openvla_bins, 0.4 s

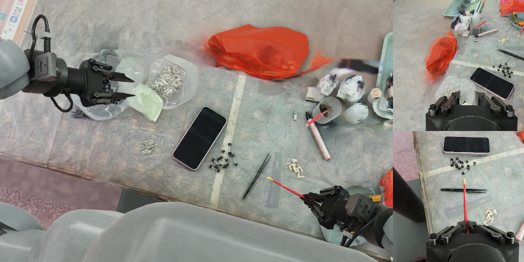R 249 155 994, -39 -6 92, 49 -86 16, 6. L -141 -91 908, 67 3 75, 7 99 -10, 30. Camera 1099, 0 -20 -98

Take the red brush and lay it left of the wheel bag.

76 86 124 133 124 145 0 150 126 133 129 122 175 86
